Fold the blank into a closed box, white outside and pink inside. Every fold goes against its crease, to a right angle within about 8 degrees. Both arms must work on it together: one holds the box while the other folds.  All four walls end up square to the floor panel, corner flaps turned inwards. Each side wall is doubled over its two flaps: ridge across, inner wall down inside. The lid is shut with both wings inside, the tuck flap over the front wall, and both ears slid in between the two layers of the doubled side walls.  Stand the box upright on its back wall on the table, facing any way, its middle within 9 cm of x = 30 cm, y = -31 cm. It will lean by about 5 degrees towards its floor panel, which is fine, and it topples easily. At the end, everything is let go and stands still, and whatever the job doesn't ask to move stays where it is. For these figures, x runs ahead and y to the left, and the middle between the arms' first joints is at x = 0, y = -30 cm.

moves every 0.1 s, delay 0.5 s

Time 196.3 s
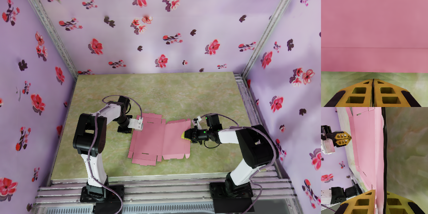C557 R531734355412547509547588493002 L460745368520598499489501401000

L510494498
L510492499
L510490500
L512488499
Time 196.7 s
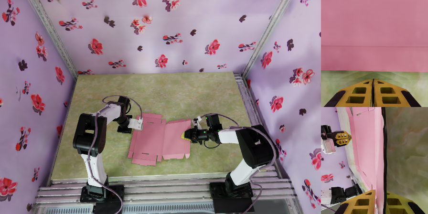C557 R531734355412547509547588493002 L460745368519598499489501401000

L515487499
L515486499
L518486499500500496500
L521485498500500496500
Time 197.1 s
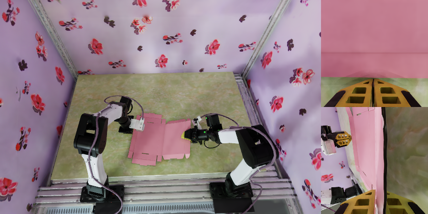C557 R531734355412547509547588494002 L462745367518598499489501401000

L522485498500500495500
L525485498500500494500
L527485498499501493500
L527485498499501492500
